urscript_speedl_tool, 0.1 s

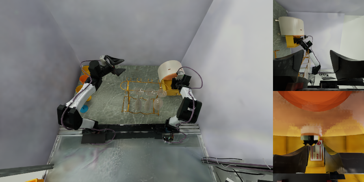R 391 836 581, -5 63 77, 100 -2 8, 37. L -76 555 550, 76 -4 65, -6 -100 0, 84. Camera 961, 3 85 52, 100 -4 0

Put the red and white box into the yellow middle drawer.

speedl(in_tool([-0.007, 0.000, -0.001, 0.00, 0.00, 0.00]), a=5) # right
rq_move(115) # right
speedl(in_tool([0.000, 0.000, 0.000, 0.00, 0.00, 0.00]), a=5) # left
rq_move(5) # left
